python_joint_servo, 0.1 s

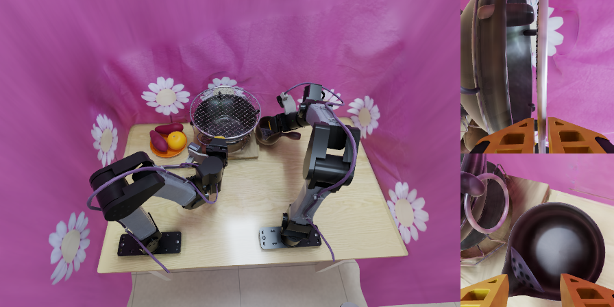R joints -13 97 67 -34 -35 -25, 397 -225 128, 47 47 -74, 42 -86 -28, 33. L joints -58 91 24 64 -48 -92, 295 -10 176, 99 -16 -4, 4 -1 100, 5. Camera -199 -13 848, 54 -4 -84, -5 -100 1
right.servo_j([-0.230, 1.697, 1.172, -0.602, -0.606, -0.434])
right.gripper.move(0.033)
left.servo_j([-1.015, 1.589, 0.418, 1.109, -0.846, -1.613])
left.gripper.move(0.005)

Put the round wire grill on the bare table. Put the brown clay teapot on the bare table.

right.servo_j([-0.252, 1.771, 1.333, -0.742, -0.549, -0.642])
left.gripper.move(0.000)
